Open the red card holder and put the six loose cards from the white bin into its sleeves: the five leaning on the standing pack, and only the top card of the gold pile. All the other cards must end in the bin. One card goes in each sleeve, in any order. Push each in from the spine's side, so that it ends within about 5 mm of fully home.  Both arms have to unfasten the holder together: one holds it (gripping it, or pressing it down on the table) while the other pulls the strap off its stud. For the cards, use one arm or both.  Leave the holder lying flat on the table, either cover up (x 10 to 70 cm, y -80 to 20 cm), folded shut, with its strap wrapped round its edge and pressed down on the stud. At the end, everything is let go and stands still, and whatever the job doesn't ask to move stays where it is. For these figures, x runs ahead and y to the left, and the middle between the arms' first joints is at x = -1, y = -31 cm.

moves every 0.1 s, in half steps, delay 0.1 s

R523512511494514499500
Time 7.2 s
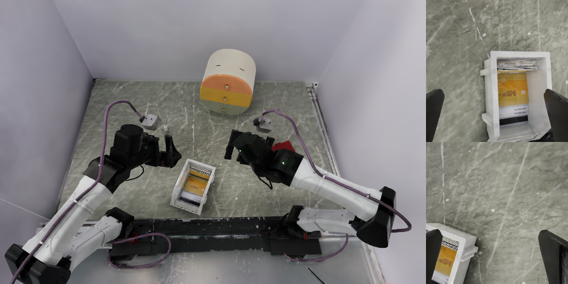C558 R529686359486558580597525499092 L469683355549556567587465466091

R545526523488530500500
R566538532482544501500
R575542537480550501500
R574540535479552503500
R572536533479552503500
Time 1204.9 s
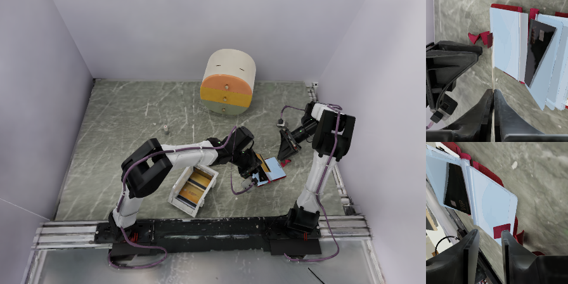C558 R576726371426561471557579522023 L555713356579560490440576475001

L525498508514504474500
L521498505512504475500
L518500503511504479500
L516502502509504481500
L516504502509504483500
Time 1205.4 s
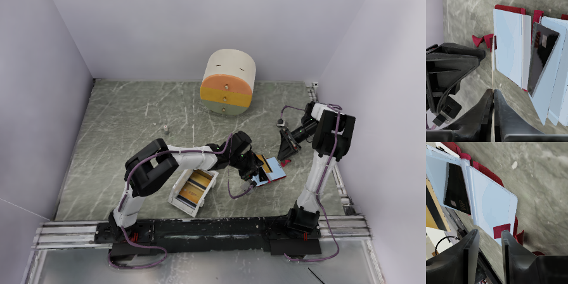C558 R576726371426561471557579522023 L557716357583555492445581479001

L514504502509504483500
L512500500508504485500
L510496499506504485500
L508490499506504487500
L508488499506504487500
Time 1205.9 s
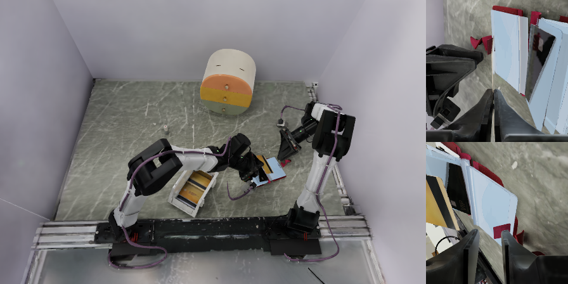C558 R576726371426561471557579522023 L558717357585552492447582480001

L507490497506504489500
L507492497506504489500
L506492499505502491500
L508488501505502491500
L508486503505500493500
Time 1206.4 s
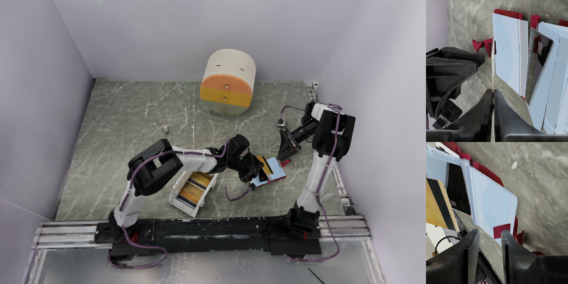C558 R576726371426561471557579522023 L559717357586550491449584481001

L504492503
hold
hold
hold
hold
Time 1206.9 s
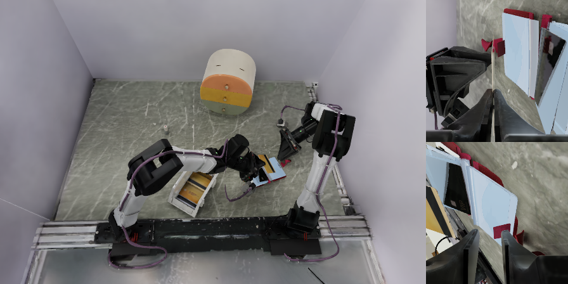C558 R576726371426561471557579522023 L559716357588548492452586483001

R500506500 L498510498
R502510500 L497520495
R502516502 L497528493
R502520502 L499530492
R502520502 L501522494
R502522500 L503516496
R500522500 L502512498
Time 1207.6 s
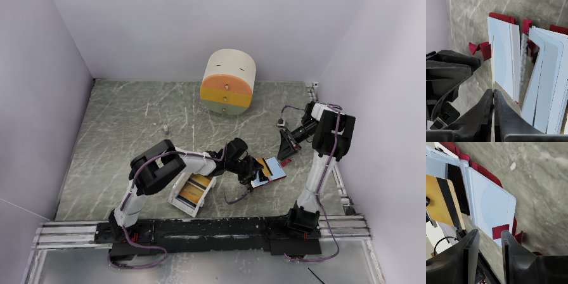C558 R576726371427562472558579522023 L558721355587549491451585482001

R500522498 L502512500
R500524498 L500518500
R499524496 L502520500
R499524496 L502516500
R499524496 L502510500
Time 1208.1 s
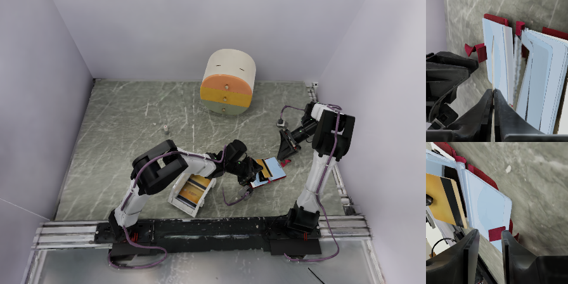C558 R576727371427562472558578523023 L558723355587548491451586483001

R499524496
R499522496
R499520496
R499518496
R499518496
